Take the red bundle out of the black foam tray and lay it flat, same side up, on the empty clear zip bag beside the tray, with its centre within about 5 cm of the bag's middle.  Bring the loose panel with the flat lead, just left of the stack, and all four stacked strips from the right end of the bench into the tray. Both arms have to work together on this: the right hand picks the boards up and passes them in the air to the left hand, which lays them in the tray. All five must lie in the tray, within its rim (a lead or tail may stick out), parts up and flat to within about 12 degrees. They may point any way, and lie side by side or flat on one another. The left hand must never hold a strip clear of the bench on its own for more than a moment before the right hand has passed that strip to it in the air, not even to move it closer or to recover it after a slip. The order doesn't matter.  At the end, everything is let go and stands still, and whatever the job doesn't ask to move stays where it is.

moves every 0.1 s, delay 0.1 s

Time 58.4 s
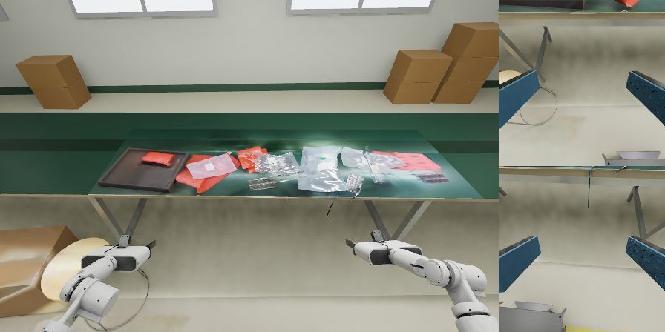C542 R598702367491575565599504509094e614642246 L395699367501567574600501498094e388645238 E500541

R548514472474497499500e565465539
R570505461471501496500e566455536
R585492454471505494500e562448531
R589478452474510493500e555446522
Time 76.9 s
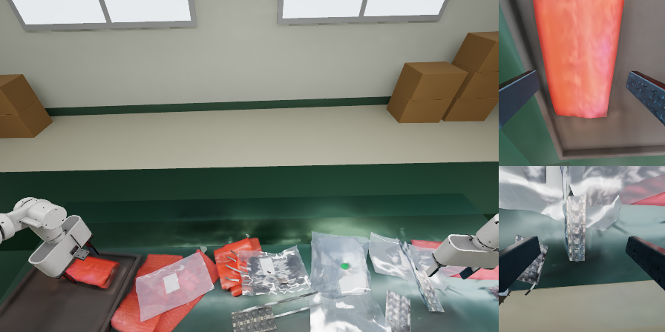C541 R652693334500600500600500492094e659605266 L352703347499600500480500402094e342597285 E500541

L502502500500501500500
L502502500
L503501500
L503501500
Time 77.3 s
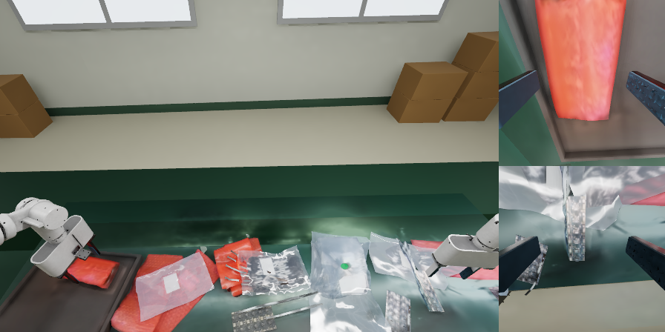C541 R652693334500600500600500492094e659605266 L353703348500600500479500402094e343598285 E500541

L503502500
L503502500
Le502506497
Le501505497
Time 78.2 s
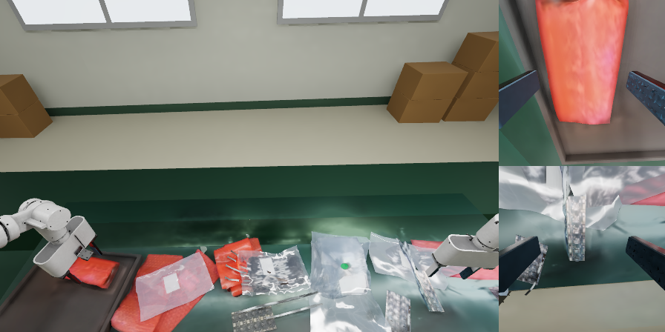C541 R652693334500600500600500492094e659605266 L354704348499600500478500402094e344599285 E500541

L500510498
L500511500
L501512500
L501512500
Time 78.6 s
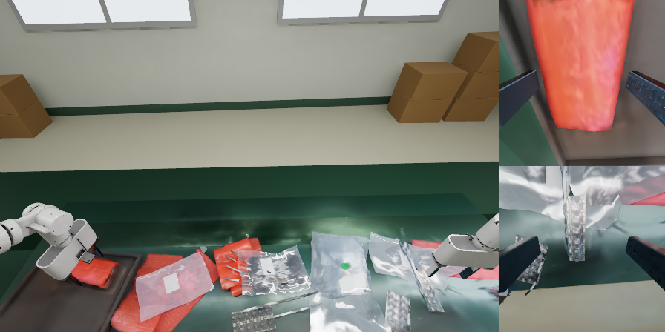C541 R652693334500600500600500492094e659605266 L354708348499600501478501402094e345601285 E500541

L500512500
L500511500
L501506500500500500476
L501502500500500500476
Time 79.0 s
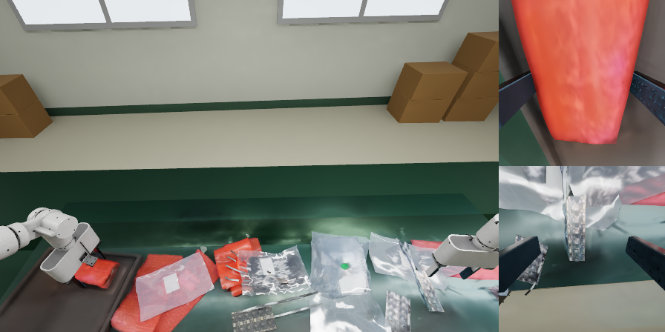C541 R652693334500600500600500492094e659605266 L354712348499600501478501403090e347603285 E500541

L500501499500500500485
L500500499500500500487
L500500500500500500487
L500500500500500500487
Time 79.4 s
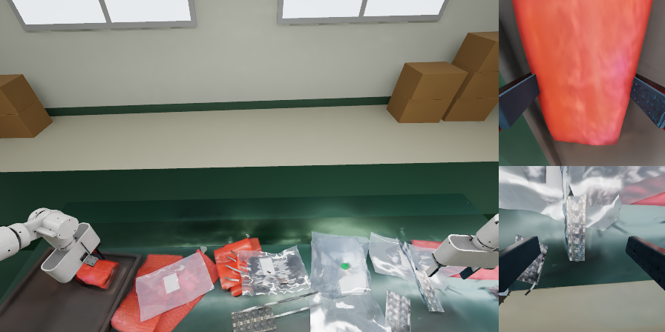C541 R652693334500600500600500492094e659605266 L355713348499600501478501403085e347603285 E500541

L500495500
L500490500
L501489500
L499488500
L499488500
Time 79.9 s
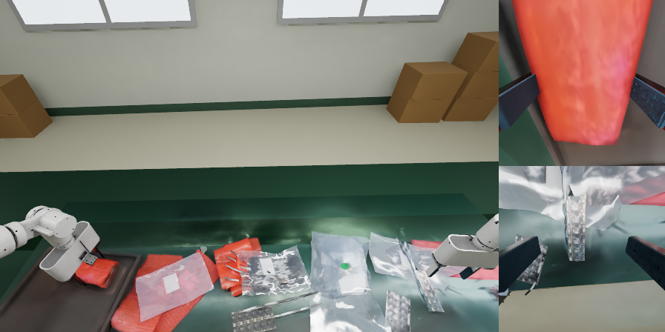C541 R652693334500600500600500492094e659605266 L355710347499600501477501403085e346602285 E500541

L499488500
L500488500
L500488500
L499488500
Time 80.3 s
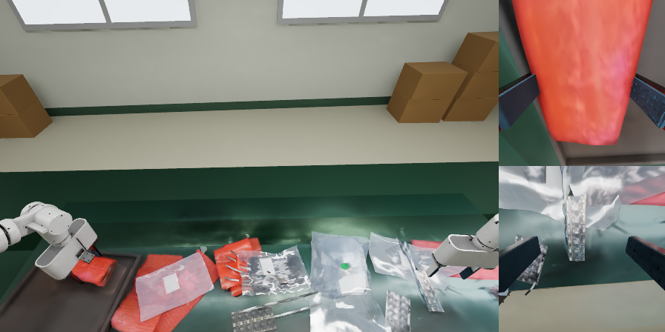C541 R652693334500600500600500492094e659605266 L355705347499600501477501403085e343600284 E500541

L499488500
L500488501
L499488501
L499487501
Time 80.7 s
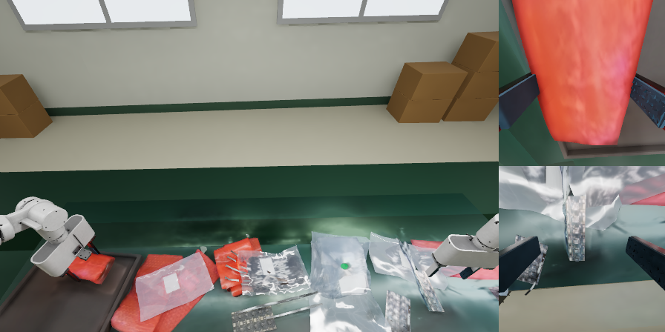C541 R652693334500600500600500492094e659605266 L355700347499600501477501403085e341598284 E500541

L500488500
L500493500
L499498500
hold
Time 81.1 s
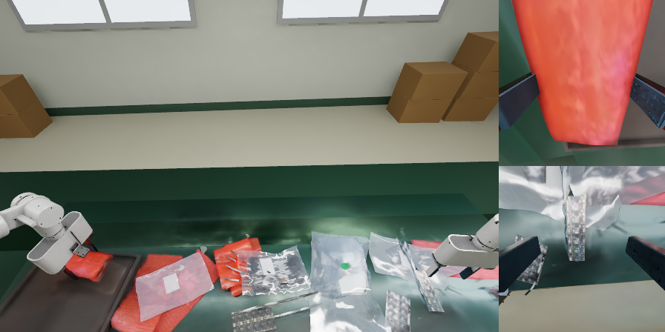C541 R652693334500600500600500492094e659605266 L355697347499600501477501403085e340596283 E500541

hold
L507502499e504503502
L524508497498499500490e513513504
L546515494497498500490e525526508
L568519492497497500490e537536508
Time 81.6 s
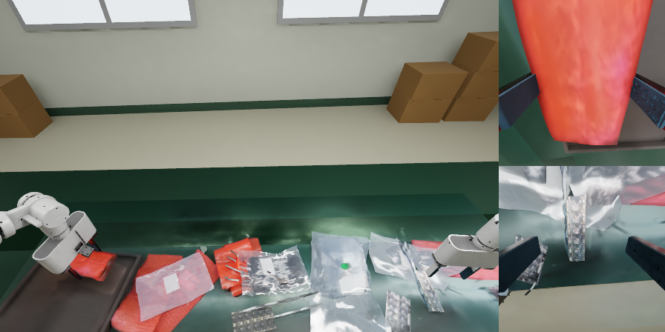C541 R652693334500600500600500492094e659605266 L361698347498600500479499402085e344600284 E500541

L580518490497496501490e547541506
L588513489499493500490e555543503
L590506489501490500490e559541499
L585500488502489500490e561536496
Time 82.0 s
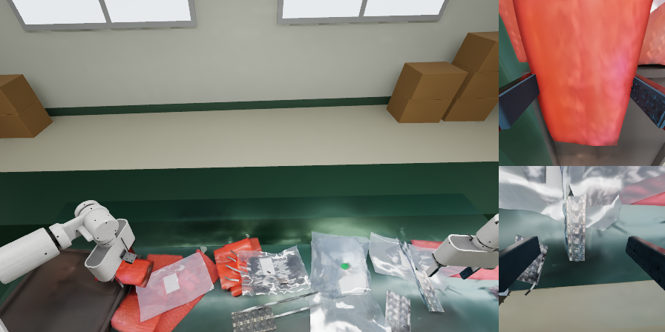C541 R652693334500600500600500492094e659605266 L395704343498600497489497401085e363616286 E500541

L577494489502488499490e559529493
L564490490502487499490e552521492
L548490492502489499490e540514493
L528493495501494499490e524508495
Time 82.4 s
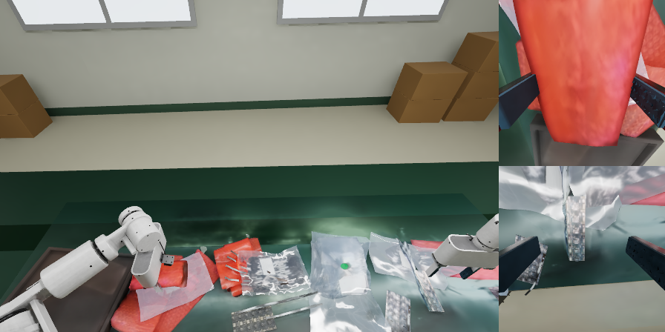C541 R652693334500600500600500492094e659605266 L424701338499600500507500400085e385627284 E500541

L510497498e509503498
hold
hold
hold
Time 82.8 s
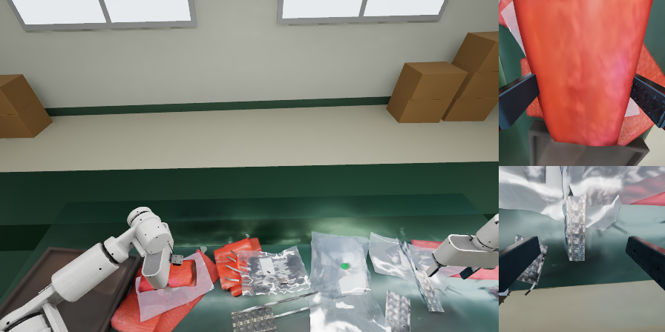C541 R652693334500600500600500492094e659605266 L430700337500600501510501401085e391629283 E500541

hold
L500506501
L500511500
L500513500
L501513500
L500513500
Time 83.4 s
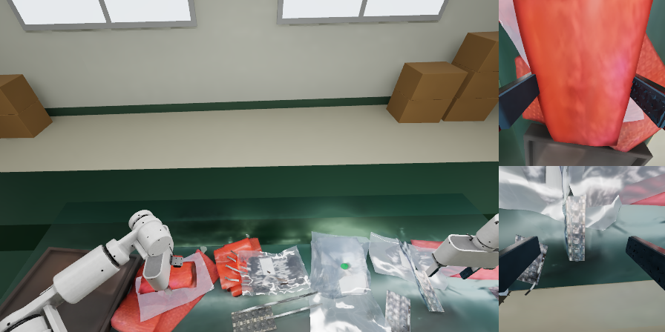C541 R652693334500600500600500492094e659605266 L429704338499600500512501401085e391629282 E500541

L500514501
L500513501
L501511500
L500508500
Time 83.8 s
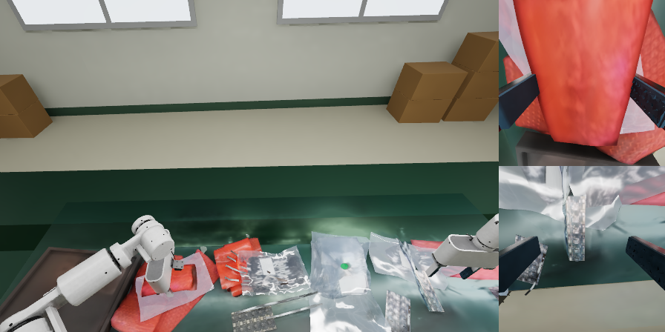C541 R652693334500600500600500492094e659605266 L429710338499600500512500401085e391629282 E500541

L500503500500500500514
L500501500500500500511
L501500500500500500506
hold
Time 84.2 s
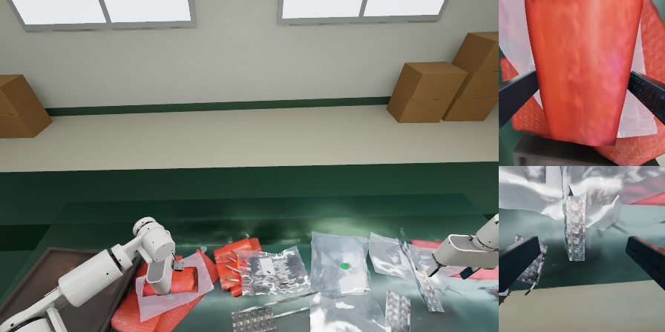C541 R652693334500600500600500492094e659605266 L429711338499600500512501401095e391630281 E500541

hold
hold
L500495500
L500490500
L500488500
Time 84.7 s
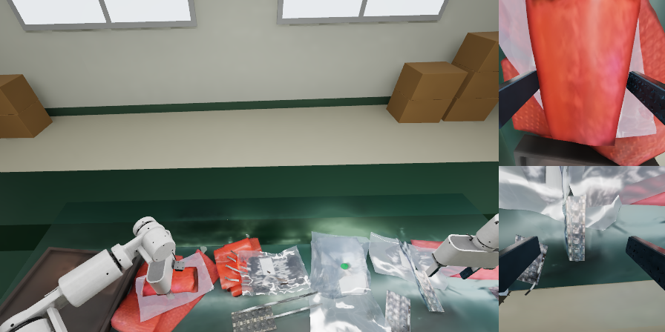C541 R652693334500600500600500492094e659605266 L429710338499600501512501401095e392630281 E500541

L500488500
L500489500
L500489500
L499488501
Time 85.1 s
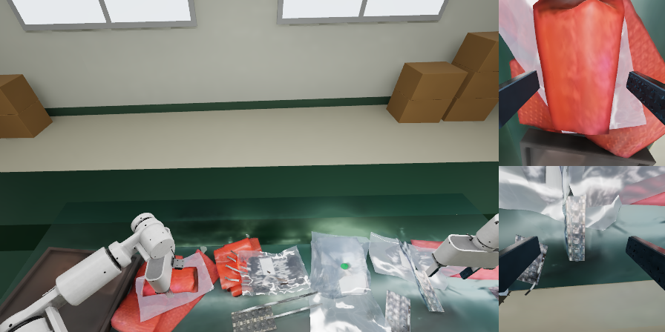C541 R652693334500600500600500492094e659605266 L430705337500600500511500401095e391629282 E500541

L500488501
L500493500
L500498500
hold
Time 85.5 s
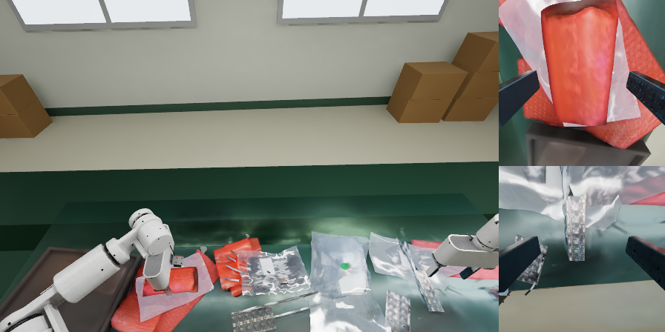C541 R652693334500600500600500492094e659605266 L430702337500600500511500401095e391629283 E500541

hold
L521494503501500495500e505499502
L573476511503502482500e517496509
L630446515504504467500e531490517
L663413510504506457500e541485521
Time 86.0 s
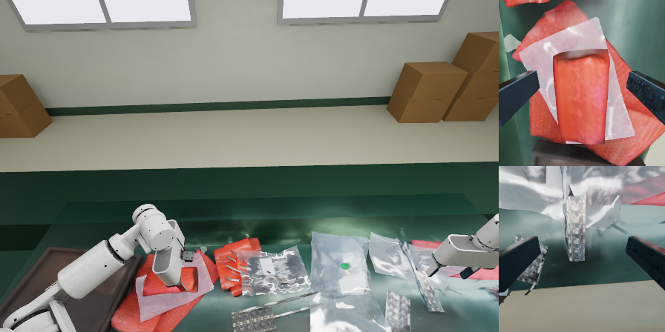C541 R652693334500600500600500492094e659605266 L450695340518598502510501400095e395627285 E500541

L598440503502504474500e525490512
L587432496501504476500e525489511
L602411489500505470500e530486513
L581422488501505476500e524487510
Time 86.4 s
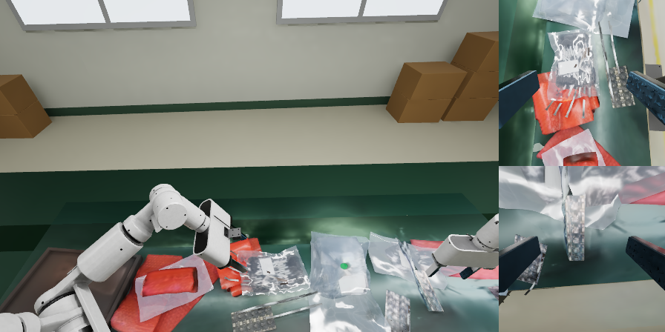C541 R652693334500600500600500492094e659605266 L499663340560580502503501400095e407623291 E500541

L530468494500503491500e509495504
L505494498
hold
hold
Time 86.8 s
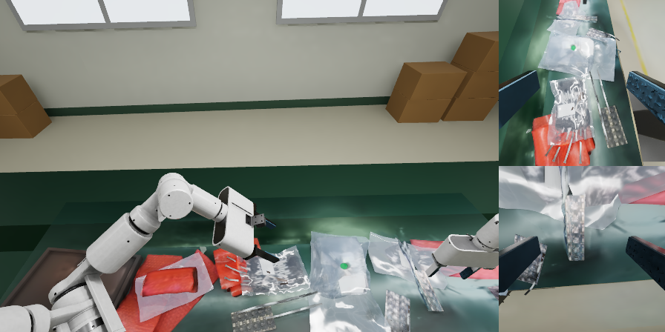C541 R652693334500600500600500492094e659605266 L514649338571570500500500400095e413620293 E500541

hold
R497516493e499506494
R491548477e494518482
R486570460e491526471
R487558462e492521474
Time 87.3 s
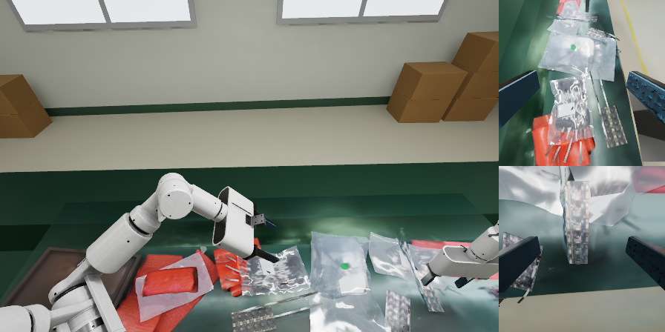C541 R650705328500600501600500492094e657608262 L514649338571570500500500400095e413620293 E500541

R494526481e497509488
R499505497
hold
hold
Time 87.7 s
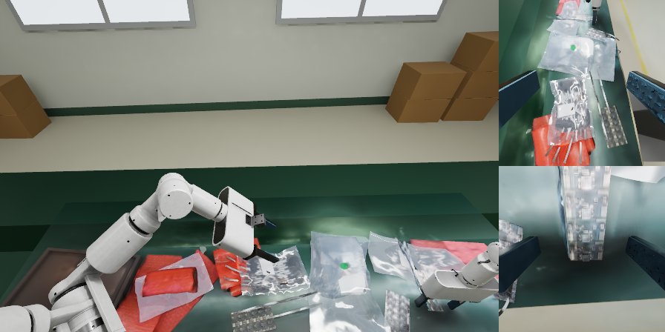C541 R647717320500600499600500492094e655613257 L514649338571570500500500400095e413620293 E500541

hold
R501501500500500500461
R502501501500500501461
R501501502500500501471
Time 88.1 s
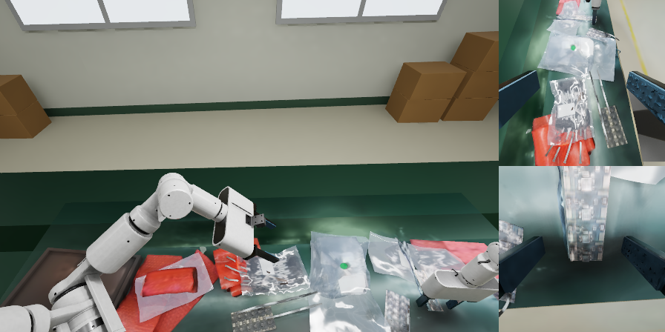C541 R647717320500600499600500492078e655613257 L514649338571570500500500400095e413620293 E500541

R502502502500500500485
R502502503500500500495
R501502502
hold
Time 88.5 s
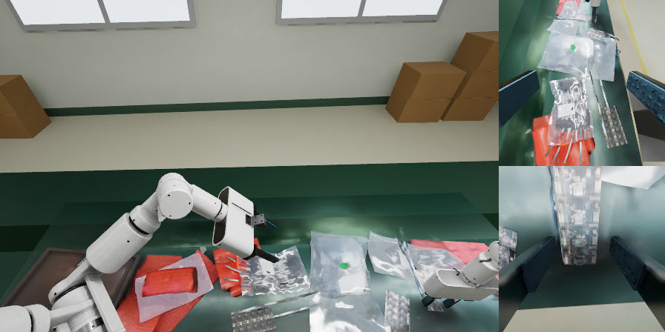C541 R648717321500600499600500492057e655613257 L514649338571570500500500400095e413620293 E500541

hold
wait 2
R498502501
R496503501
R498503501
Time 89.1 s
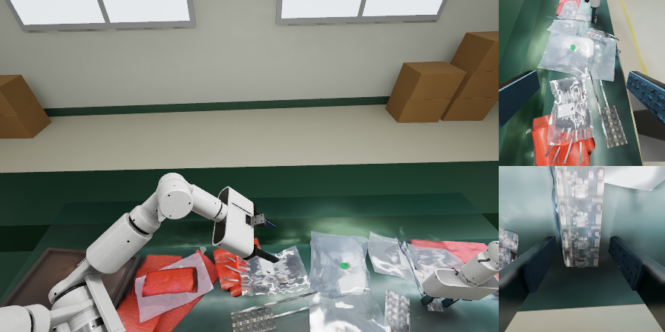C541 R648718321500600500600500492057e655614258 L514649338571570500500500400095e413620293 E500541

R500504500
R500502500500500499466
R500500500500500499466
R500500500500500500477
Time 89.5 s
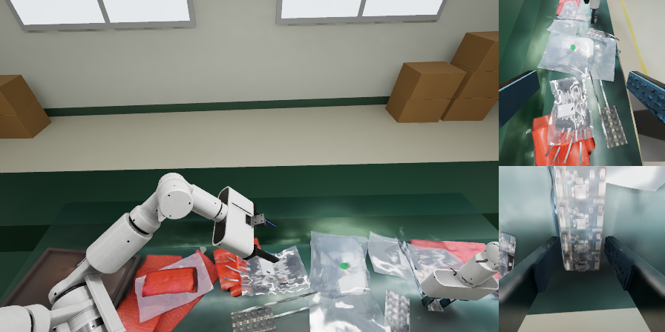C541 R648719321500600500600500492041e654614258 L514649338571570500500500400095e413620293 E500541

R500500500500500500487
R500500500500500500487
R500500500500500500487
R500495500
R500490500
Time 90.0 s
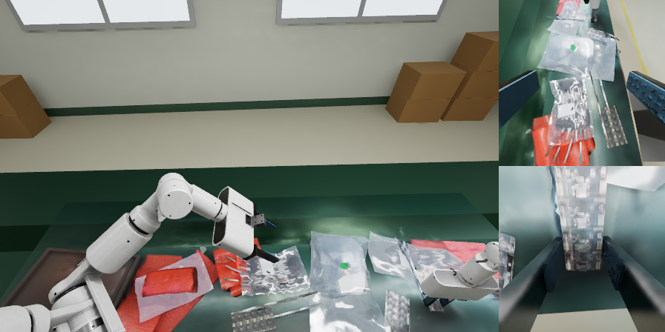C541 R648719322500600500600500492036e654614258 L514649338571570500500500400095e413620293 E500541

R499488500
R501488499
R501488499
R500488500
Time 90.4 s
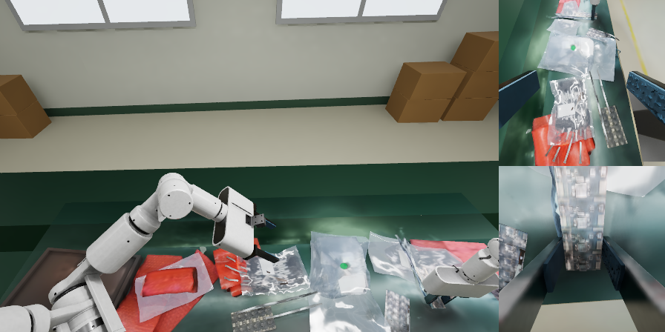C541 R647714322501600500600499492036e656612258 L514649338571570500500500400095e413620293 E500541

R500488500
R501488500
R501488500
R500488500
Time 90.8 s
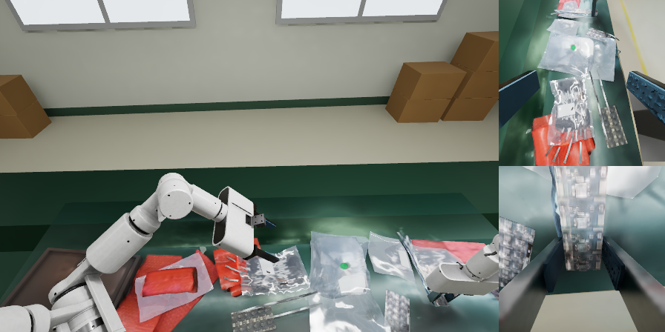C541 R647709322501600500600499492036e658610257 L514649338571570500500500400095e413620293 E500541

R500487500
R500487500
R501488500
R500488500
